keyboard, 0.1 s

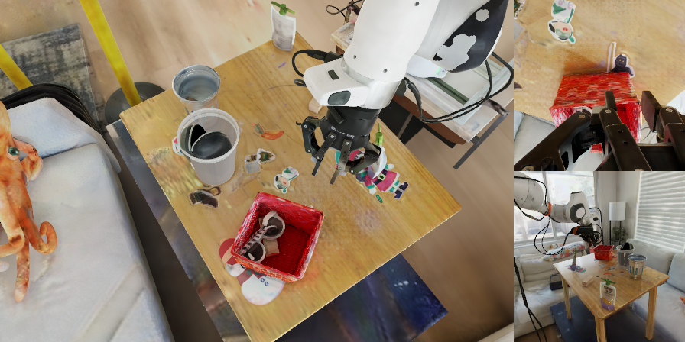R 118 635 323, -19 93 -30, 88 3 -48, 31. Camera 775, -1 89 46, 100 1 0

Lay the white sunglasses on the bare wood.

> a15 f5 s12 i1 e3 j2 x5
